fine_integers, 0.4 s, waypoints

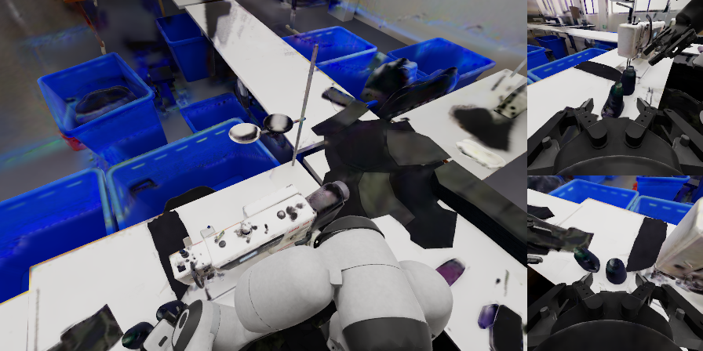R 302 263 172, 55 32 -77, 48 -87 -1, 85. L 293 479 153, 52 -71 -48, -81 -59 0, 85. Camera 149 0 1004, 52 -27 -81, -46 -89 0
30248,26313,17172,-27099,-6936,-9694,8478,29283,47890,15322,21027,-10697,12504,8487

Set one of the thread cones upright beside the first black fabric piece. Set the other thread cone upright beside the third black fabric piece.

30379,25978,17561,-27095,-7004,-9805,8466,29226,47818,15135,20962,-10865,12388,8500
